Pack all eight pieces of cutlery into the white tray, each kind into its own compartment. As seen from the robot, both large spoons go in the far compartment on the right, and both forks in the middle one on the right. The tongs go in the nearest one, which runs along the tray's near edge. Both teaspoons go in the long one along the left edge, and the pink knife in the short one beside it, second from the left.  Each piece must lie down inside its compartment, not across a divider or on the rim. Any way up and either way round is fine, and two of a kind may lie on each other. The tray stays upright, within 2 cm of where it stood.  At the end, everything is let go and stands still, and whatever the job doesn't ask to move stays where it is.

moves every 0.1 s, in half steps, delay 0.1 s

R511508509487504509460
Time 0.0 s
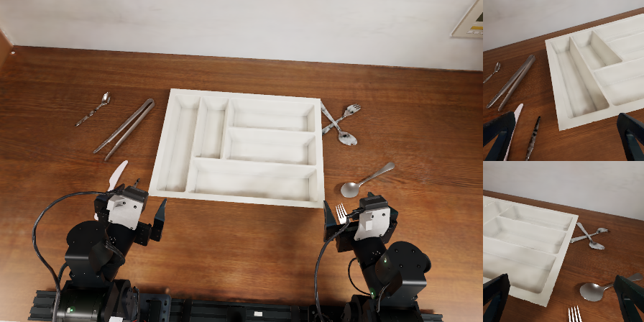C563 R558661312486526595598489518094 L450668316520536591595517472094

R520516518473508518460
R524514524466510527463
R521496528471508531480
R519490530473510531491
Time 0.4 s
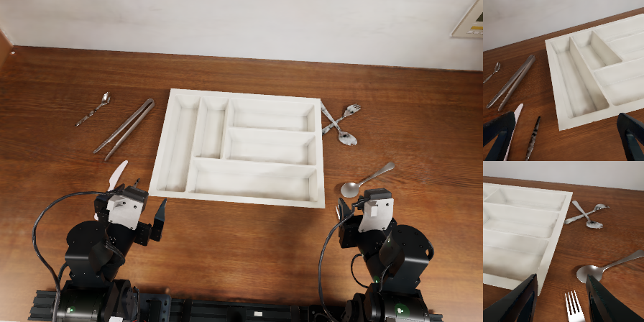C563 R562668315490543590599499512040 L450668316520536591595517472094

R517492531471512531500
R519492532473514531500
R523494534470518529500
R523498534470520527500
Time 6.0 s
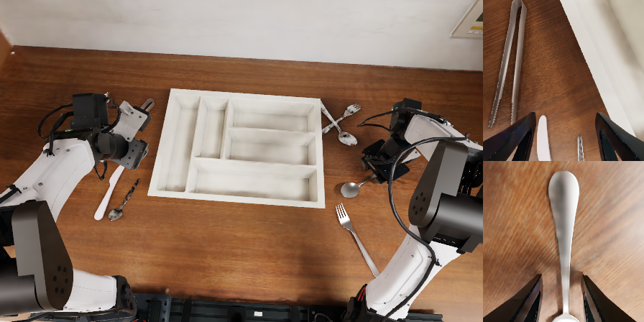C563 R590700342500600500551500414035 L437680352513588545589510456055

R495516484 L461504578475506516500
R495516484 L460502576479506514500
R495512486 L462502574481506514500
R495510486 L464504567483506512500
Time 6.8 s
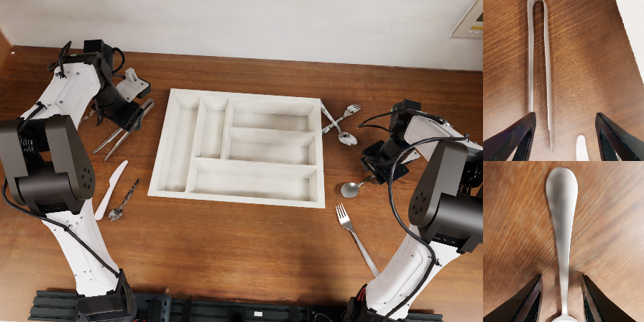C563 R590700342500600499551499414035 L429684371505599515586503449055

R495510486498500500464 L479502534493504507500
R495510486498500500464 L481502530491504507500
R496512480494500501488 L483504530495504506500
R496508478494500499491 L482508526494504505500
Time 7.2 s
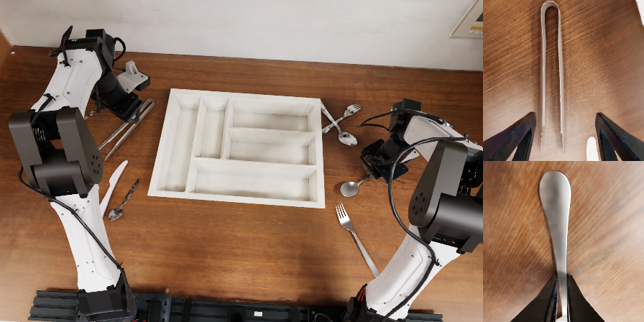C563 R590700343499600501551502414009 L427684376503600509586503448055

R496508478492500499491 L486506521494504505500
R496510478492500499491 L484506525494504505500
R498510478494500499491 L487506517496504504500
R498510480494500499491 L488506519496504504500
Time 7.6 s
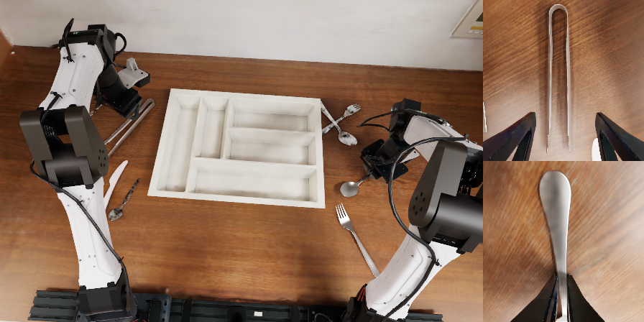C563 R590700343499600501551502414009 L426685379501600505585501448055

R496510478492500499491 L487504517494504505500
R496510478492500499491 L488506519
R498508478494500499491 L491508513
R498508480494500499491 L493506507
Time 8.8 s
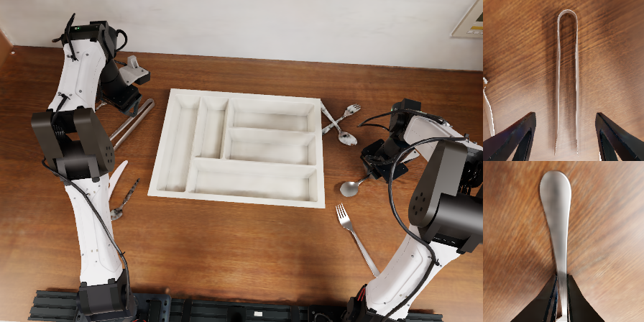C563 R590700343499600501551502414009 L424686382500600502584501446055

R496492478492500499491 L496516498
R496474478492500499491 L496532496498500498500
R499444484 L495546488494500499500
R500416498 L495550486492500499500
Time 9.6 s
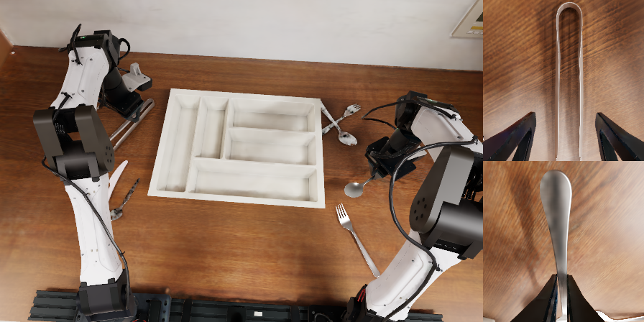C563 R589689339499600493550495414005 L424693382500600502584501445055

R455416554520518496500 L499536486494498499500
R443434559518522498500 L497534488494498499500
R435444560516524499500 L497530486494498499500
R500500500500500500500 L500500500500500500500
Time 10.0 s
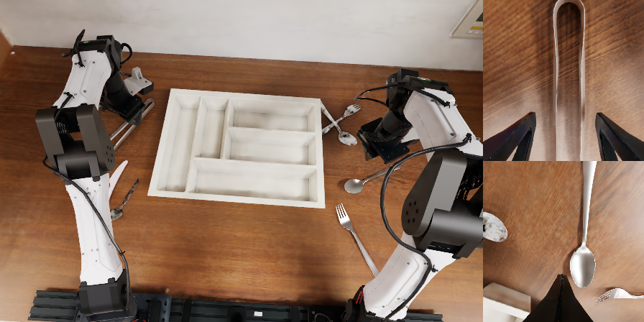C563 R581679346500600500544499410000 L424697382500600501584500445055

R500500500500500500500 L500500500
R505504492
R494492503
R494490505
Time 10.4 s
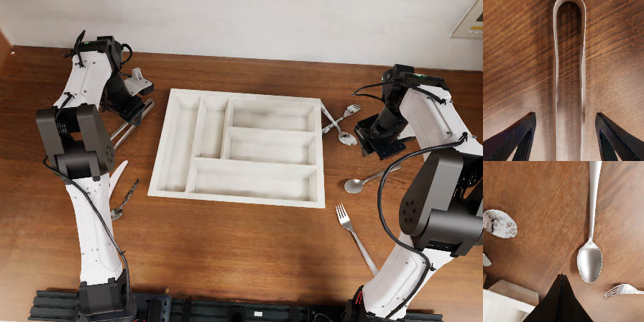C563 R580679347500600499543499410000 L424697382500600501584500445055

R494492503
R494492505
R510502495502498500535 L499506494498498498500
R525514486502498502535 L499512488496498498500
R542536474500498502520 L499520488
R553550463498496502500 L499526488
R540534470 L499522488
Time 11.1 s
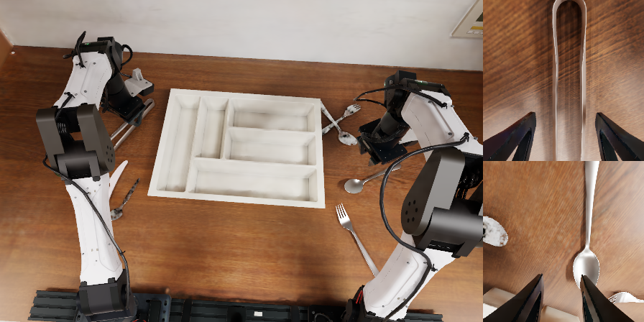C563 R583684345500600499543499410034 L424698382500600501584500445055

R526538478498494504500 L499520488
R519552486500494504500 L499520488
R513558485498496504500 L499518488
R504560482495496506500 L499514488
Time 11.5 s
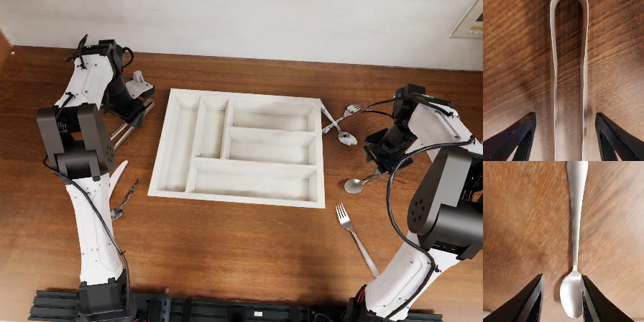C563 R589690343501600500544500410034 L424700382500600501584500445055

R499548486497496506500 L499510490
R499536488499498506500 L499510490
R499528488 L499510490
R499524490 L499508492
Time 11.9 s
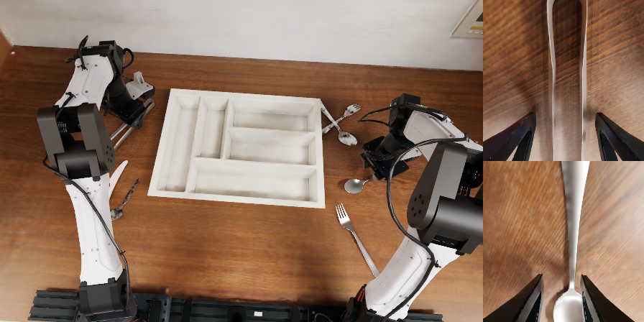C563 R589697342500600499545499411034 L424701381500600500584500445055

R499518490 L497504494498498500460
R499514490 L497504494498498500460
R499512490 L501504494498498498467
R499512490 L505504494498498496484
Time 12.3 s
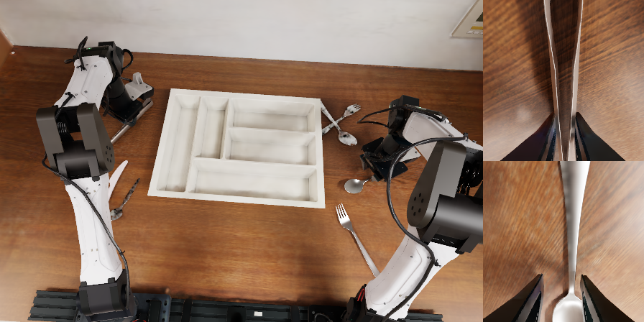C563 R589698342500600499545499411034 L423701381499600500584501446015

R499512490 L507504493496500496488
R499508492 L507504493496500496488
R498506496 L506504497498500498488
L506504497
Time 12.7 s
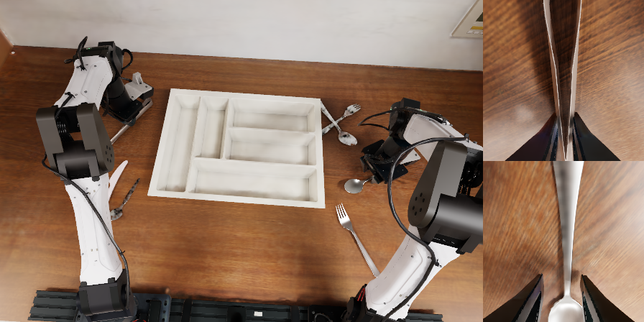C563 R589699341499600498545499411034 L423701381499600500584501446013

L506504497
L506504497
L506504497
L506504497
L506504497
R502500500500500498466 L506504497
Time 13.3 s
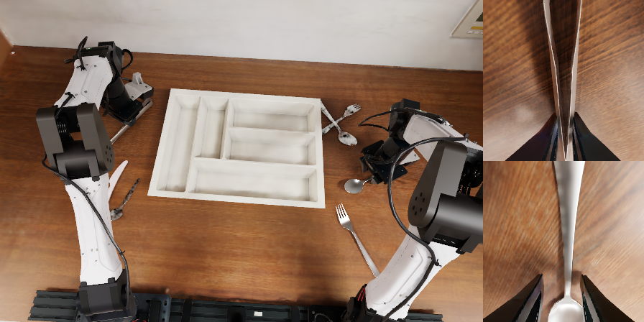C563 R589699341498600498545500411034 L423701381499600500584501446013

R502500500500500498466 L506504497
R500500500500500500489 L506504497
R500498500500500500494 L506504497
R500498500500500500494 L506504497
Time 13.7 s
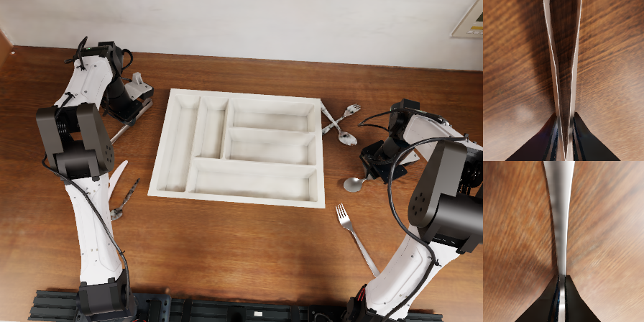C563 R589700341498600499545500411006 L423701381499600500584501446013

R500498500500500500494 L506504497
L506504497
L506504497
L506504497
L506504497
L506504497
L506504497
R500488500 L506504497
R500478500 L506504497
R502456504 L504504498
R503440508 L504504498
R506430520508500497494 L506504497
R509436529514500495494 L506504497
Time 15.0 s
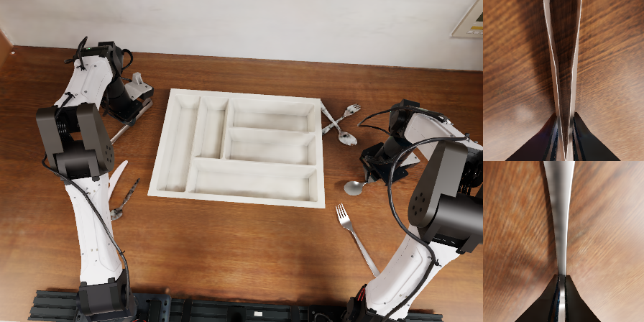C563 R588698338496600492545495411006 L423701381499600500584501446013

R509436529516500495494 L506504497
R508438523516500495494 L504504498
R506436526516500495494 L506504497
R506438526516500495494 L506504497
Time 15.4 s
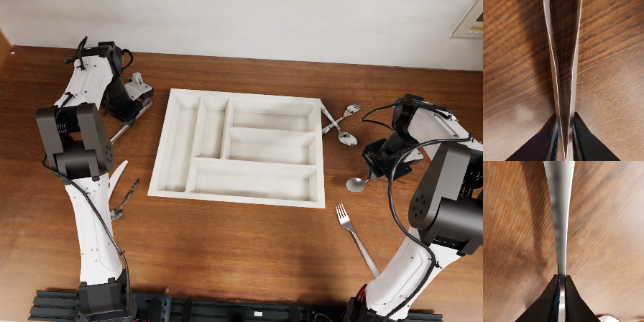C563 R588694338496600492545495411006 L423701381499600500584501446013

R506440526514500497494 L506504497
R506442524514500497494 L504504498
R506442524514500495494 L504504498
R506444522514500495494 L506504497
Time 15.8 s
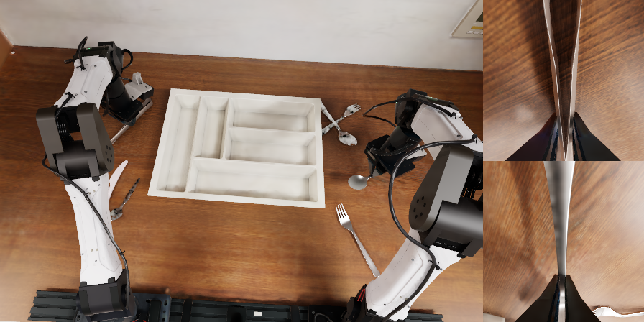C563 R588690339496600492546495411006 L423701381499600500584501446013

R506450524516500495494 L504504498
R506454524516500495494 L506504497
R506458522514500497494 L506504497
R506460522514500497494 L504504498
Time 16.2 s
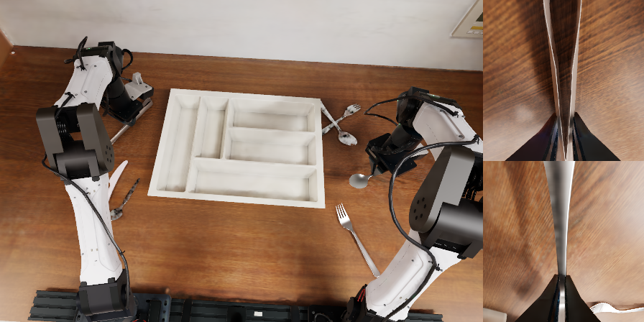C563 R588689339496600493545495411006 L423701381499600500584501446013

R506460522514500495494 L504504498
R506460522514500495494 L504504498
R506466518512500497494 L504504498
R503478510508500497494 L504504498
R500494502 L506504497
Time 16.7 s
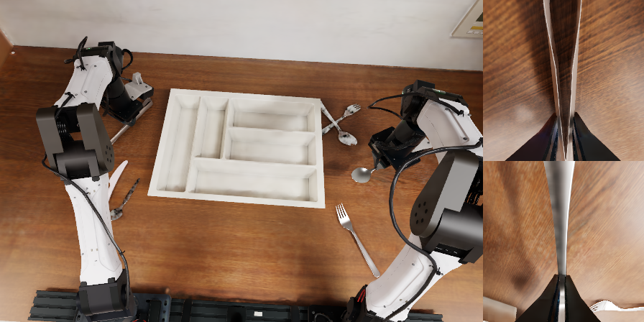C563 R589684342498600498545499411006 L423701381499600500584501446013

L506504497
L504504498
L504504498
R481486512500504500494 L504504498
R462468523502510500494 L504504498
R446464543506516499494 L504504498
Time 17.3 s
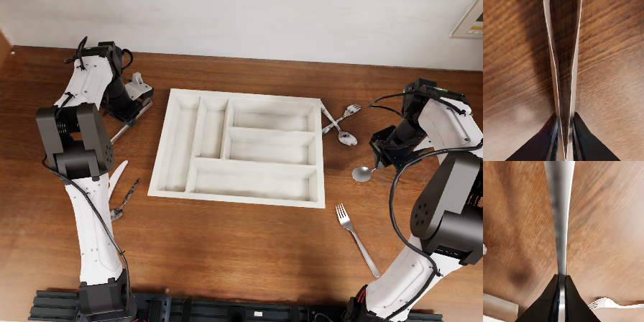C563 R588682342498600499545500411006 L423701381499600500584501446013

R432470552508518499494 L504504498
R428480550506522501494 L504504498
R426496549504524502494 L504504500
R426512549500526502494 L504504498
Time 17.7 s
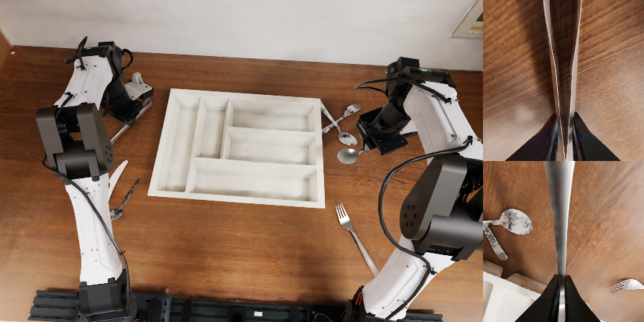C563 R578674350499600506539506408006 L423701381499600500584501446013

R430526544496524502494 L504504498
R430530544496526502494 L502504500
R430528544496526502494
R437526542498524500494
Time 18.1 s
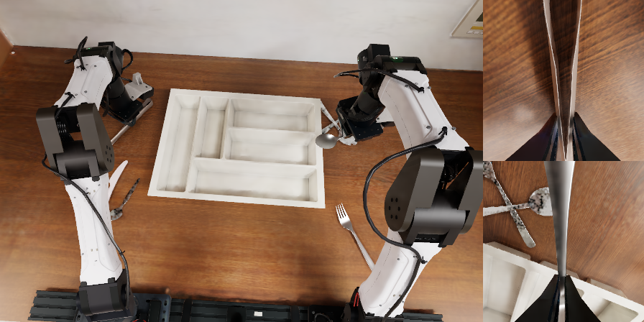C563 R566673358498600509531509405006 L423701381500600500584500446013

R437528542498522500494
R436530544498524500494
R445530537496520498494
R443532537496522498494
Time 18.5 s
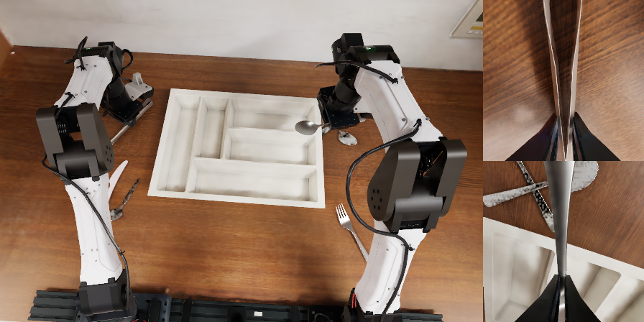C563 R554672366497599513522513403006 L423701381500600500584500446013

R442532543498522498494
R453532536498518496494
R449536535498518496494
R443534539498520496494
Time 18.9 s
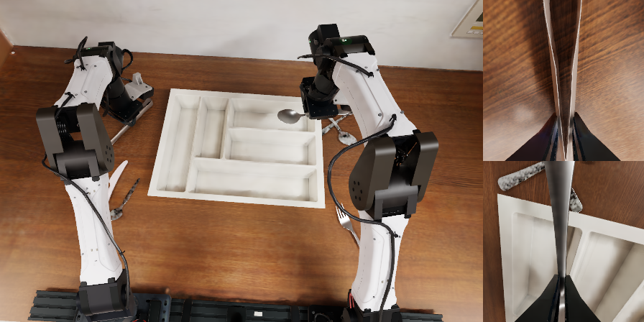C563 R545672372497599515514515402006 L423701381500600500584500446013

R458536530498518496494
R454540530498516498494
R453540534500518498494
R446548543506520499494
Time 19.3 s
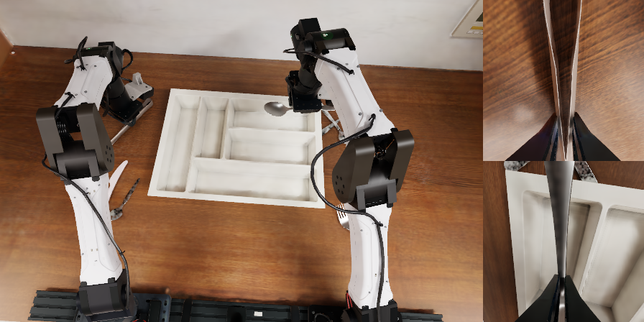C563 R537672378497598517507517402006 L423701381500600500584500446013

R439558539506518499494
R447568535506518499494
R457572534506518499494
R472582521500516498494
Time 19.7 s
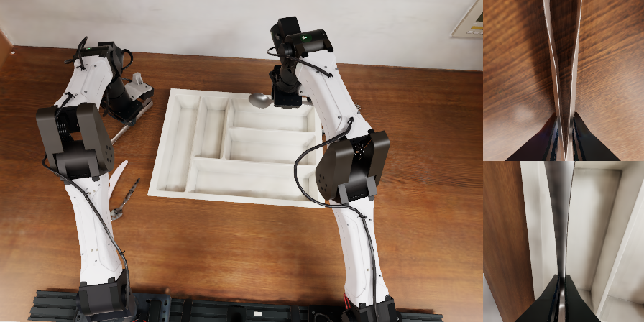C563 R527675385495597525500525403006 L423701381500600500584500446013

R483592510492514495494
R492604499485510493494
R496604496485506491494
R498578496489504493494
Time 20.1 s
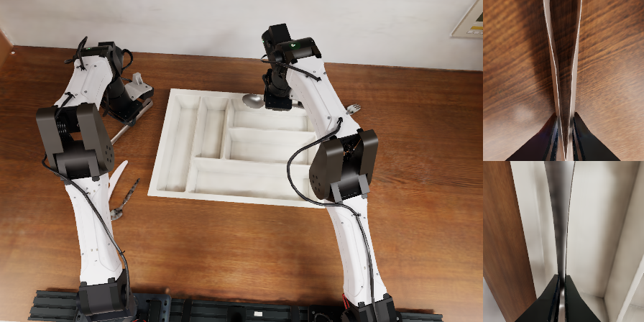C563 R524682387496597526494525403006 L423701381500600500584500446013

R497570494489502493494
R499576492489502491494
R499578492487500491494
R499574490489500491494
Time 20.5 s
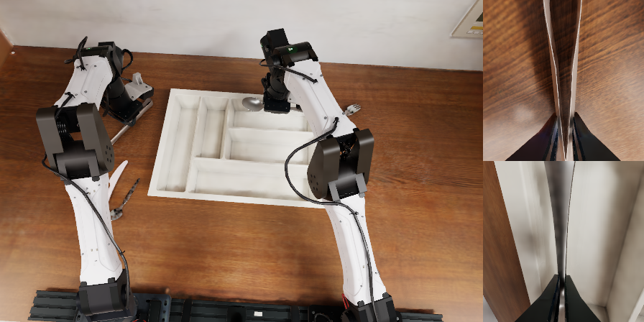C563 R524686388496597524493524403006 L423701381500600500584500446013

R499572490489500493494
R499566490489500493494
R499564488489500493494
R499568488487500493494
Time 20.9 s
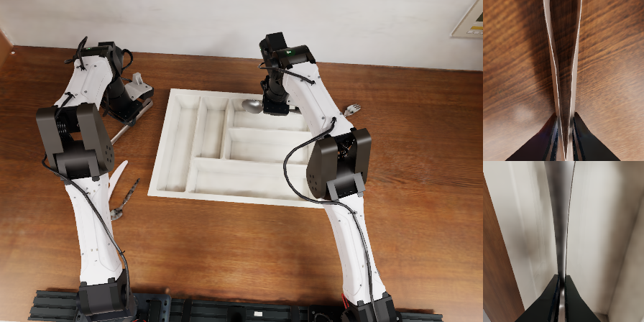C563 R524689388497597524493523403006 L423701381500600500584500446013

R499570488487500493494
R499568490489500493494
R499556490491500493494
R499546492494500495494
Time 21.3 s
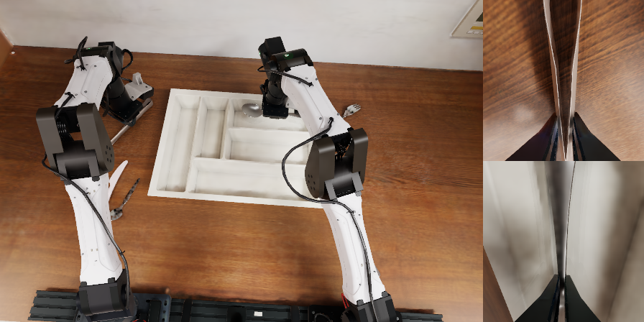C563 R524692387497598521494521402006 L423701381500600500584500446013

R499546492494500495494
R499546490491500493494
R499548488491500493494
R499544490492500495494
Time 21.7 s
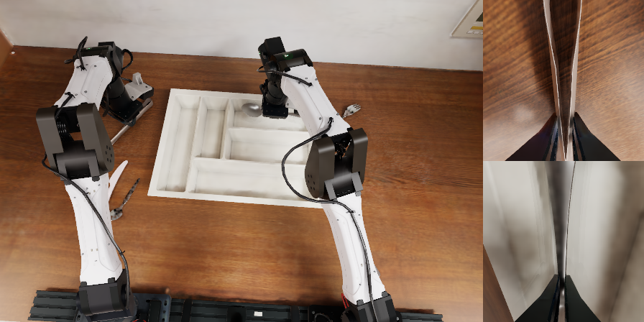C563 R524693387498598521494521402006 L423701381500600500584500446013

R499528494496500496494
R502514498
R502506498
R502504498
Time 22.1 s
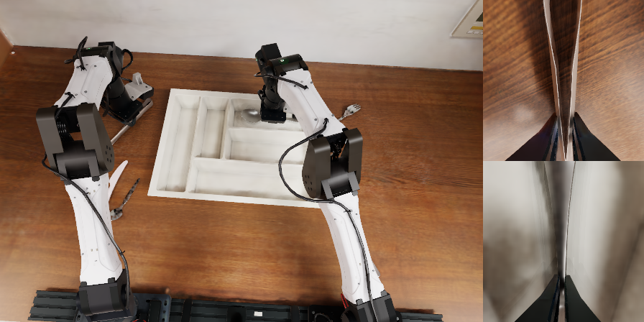C563 R524697387500598519494519402006 L423701381500600500584500446013

hold
hold
hold
R500498500500500500516 L502486500
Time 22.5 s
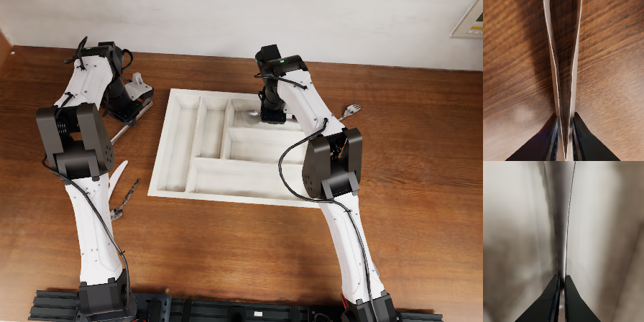C563 R524698386500598518494518402006 L423701381500600500584500446013

R500498500500500500516 L502468500
R498496500500500500512 L498440504502502500490
L494412519510504503490
L491396531516506505490
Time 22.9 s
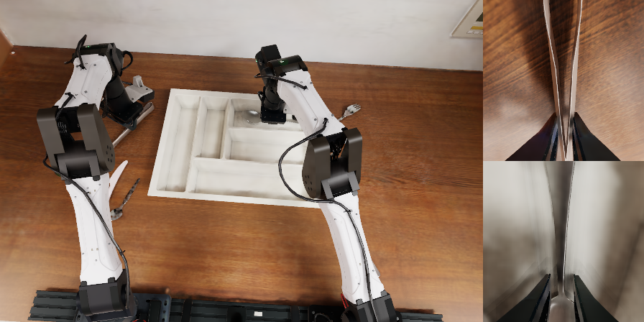C563 R524698386500598518494518402021 L425699376503600492584493446013

R500472502504500502500 L516384523519518506490
R500444504506500503500 L541386504519530506490
R502430504508496501500 L563406488517534507490
R503416510514490503500 L575404483521536506490
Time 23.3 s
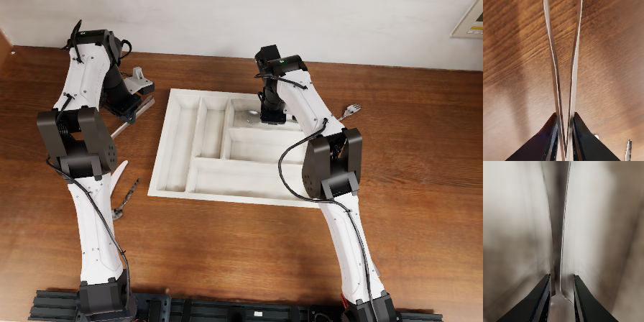C563 R524698385501599517495517402021 L428690375504599490581491442013

R503410514516486503500 L575408481523534506490
R503414512514488503500 L546422494523526506490
R509422509514480499510 L545434490520524504490
R513426511514474499510 L551442488520526504490
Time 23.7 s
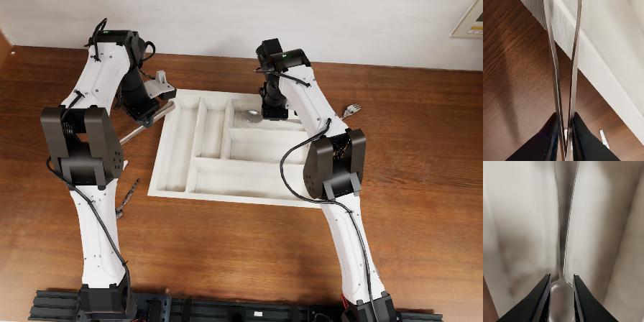C563 R524692385500598518499518402023 L441685369503599490571491430013

R519426508512468497505 L564442478520528504490
R517436507510474497500 L549438492522524504490
R523442506508472495500 L549438492522524504490
R529440508510470495500 L553442489522524502490
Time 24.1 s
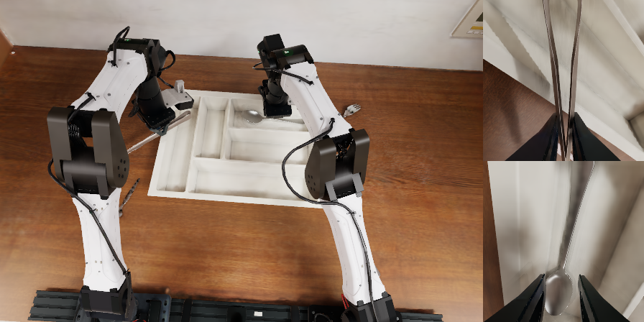C563 R524689385500598519512519403030 L451685363502599489562490422013

R533436513512468497500 L561444483520526502490
R537436511510464495500 L573442482520530502490
R537440507508462495500 L573442482522530502490
R532444503508462495500 L563444484522528500490
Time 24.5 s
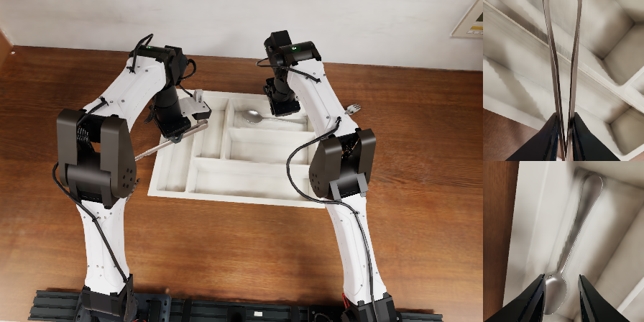C563 R529686385501598519527518406030 L462684357501599489552490415013

R533442505508460495500 L563446484522528500490
R534442503506458495500 L565446484522528500490
R532448503506462495500 L559448489522524500490
R533448509508460497500 L563448488522526498490
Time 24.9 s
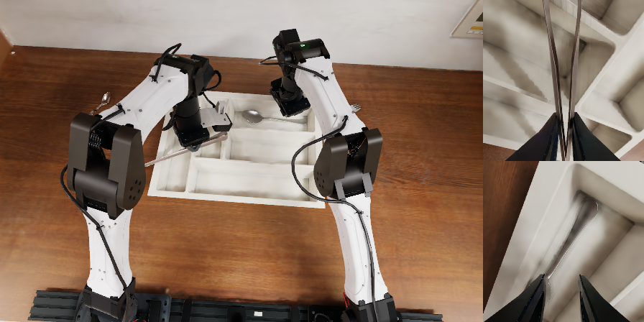C563 R533685384502599517545514412030 L474684351500599489540490409013

R535450507508456497500 L563448488522526498490
R531448505508462499500 L553448491522522498490
R532450501506460497500 L557448489522524496490
R534454499504456498500 L563448488524524496490
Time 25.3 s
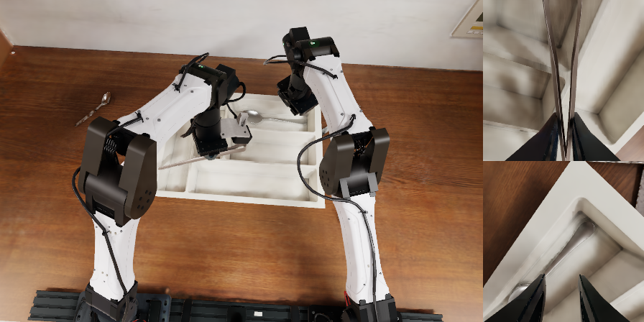C563 R538684385502599517560512421030 L484684345499599489529489405013

R528460498502462498500 L550448496524520496490
R532460497502460498500 L556448493522522496490
R536458501504454498500 L557448491522522496490
R540458502504448498500 L567452488522524494490
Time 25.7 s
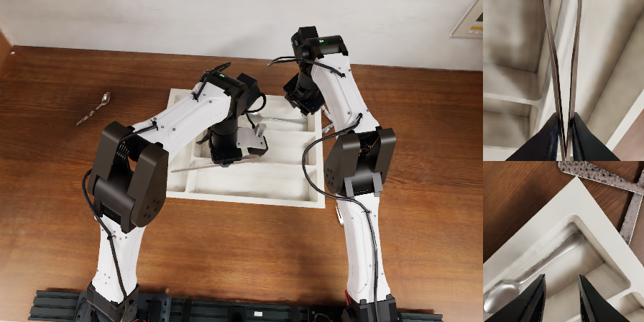C563 R543684384503599514574507433030 L493684340498599489519490402013

R544460500504444498500 L575454489522526494490
R544460500504444498500 L570462496522524494490
R542462498502442498500 L568472502521522492490
R540462497502442498500 L559490505520520494490
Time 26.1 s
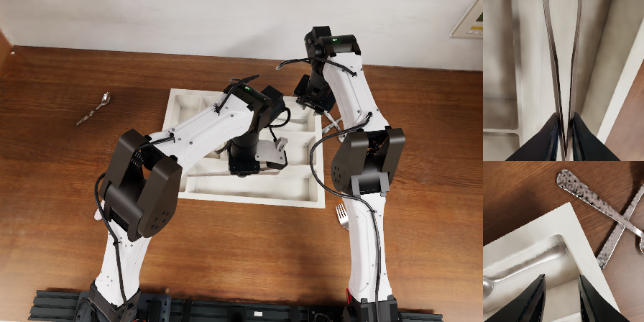C563 R550684383504599512588502453030 L504683333498600491506491401013

R540464499504440498500 L553504509518520494490
R540466502504440500500 L539514513516516497490
R540470499502440500500 L527520514516514497490
R540472499502440500500 L515524515514510499490
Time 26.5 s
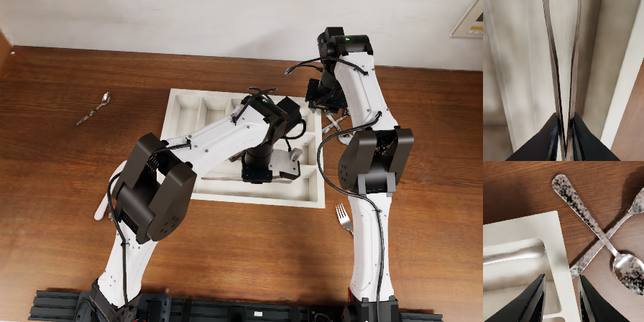C563 R557684383504599509598498479030 L511687331499600493499493400013

R540474501504440500500 L505526512512508501490
R538478499504442500500 L503524514512506501490
R538484497502442500500 L503520516512506501490
R524474498504456502500 L503506516512506499490
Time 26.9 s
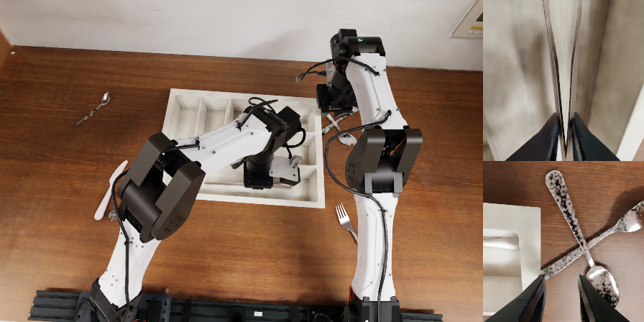C563 R564686382504600507600495506030 L512694331500600493498493400013

R522470502506460503500 L503502516512506499490
R520472500506464503500 L504500518514506499490
R518472502506468503500 L506498520514506499490
R518472500506472503500 L504498518512506501490
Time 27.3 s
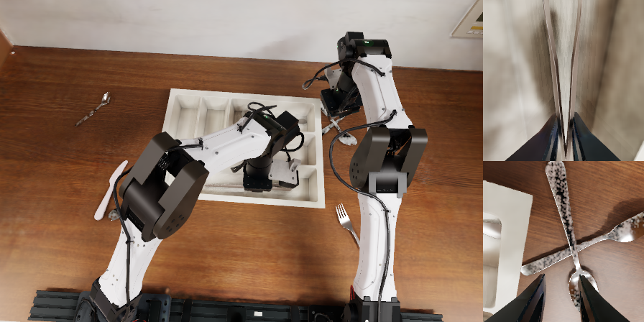C563 R567688381505600506597494525030 L512698331500600493497493400013

R516470503508472505500 L506498520512506501490
R516472501506474505500 L506498520512506499490
R518468500506474505500 L506492520514506499490
R518466502508474505500 L504488518514506499490
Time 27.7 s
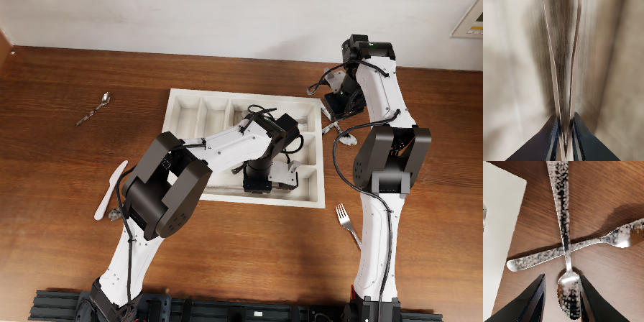C563 R570689381505600505593494537030 L512700331499600493497493400013

R510466503508480505500 L504486518514506499490
R504466502508488505500 L504486518514506499490
R500462504509494507500 L504486518514506499490
R500462504509496507500 L504486518514506499490
